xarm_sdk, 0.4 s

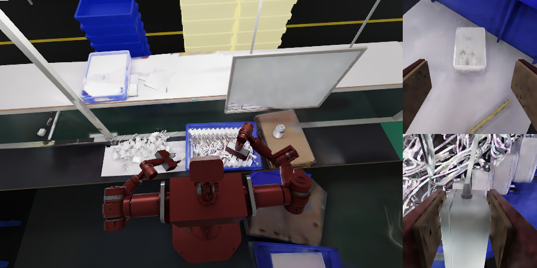R 332 -214 115, 2 1 -100, -57 -82 -2, 25. L 375 176 62, 39 -56 -73, -83 -56 -1, 58. Camera -169 23 1401, 47 -2 -88, -7 -100 -1
right.set_servo_cartesian([332.4, -214.5, 114.9, -178.9, -1.0, -34.6])
right.set_gripper_position(291)
left.set_servo_cartesian([375.5, 175.8, 62.2, -179.5, -43.3, -56.0])
left.set_gripper_position(665)

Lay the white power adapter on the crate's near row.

right.set_servo_cartesian([332.4, -214.3, 103.3, -179.4, -0.2, -34.6])
right.set_gripper_position(0)
left.set_servo_cartesian([380.7, 171.2, 52.8, -179.4, -43.3, -56.5])
left.set_gripper_position(666)
